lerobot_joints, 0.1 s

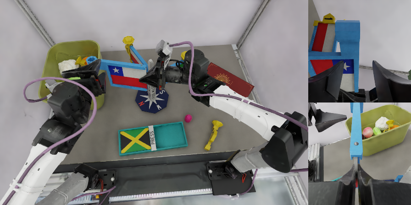R joints 35 89 70 15 -39 8, 321 53 317, 26 96 -6, 94 -27 -20, 4. L joints -26 53 56 -13 -25 -95, 330 197 375, 99 0 -16, 16 2 99, 56. Camera -33 32 816, 45 -3 -89, -7 -100 -1
{"right_j1.pos": 35.3, "right_j2.pos": 89.1, "right_j3.pos": 70.0, "right_j4.pos": 14.6, "right_j5.pos": -39.4, "right_j6.pos": 7.5, "right_grip.pos": 4, "left_j1.pos": -25.7, "left_j2.pos": 52.5, "left_j3.pos": 56.0, "left_j4.pos": -13.2, "left_j5.pos": -25.2, "left_j6.pos": -95.2, "left_grip.pos": 63}

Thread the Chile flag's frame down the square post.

{"right_j1.pos": 35.2, "right_j2.pos": 89.2, "right_j3.pos": 70.0, "right_j4.pos": 14.6, "right_j5.pos": -39.7, "right_j6.pos": 7.6, "right_grip.pos": 0, "left_j1.pos": -27.2, "left_j2.pos": 50.8, "left_j3.pos": 54.5, "left_j4.pos": -17.8, "left_j5.pos": -29.0, "left_j6.pos": -96.3, "left_grip.pos": 64}
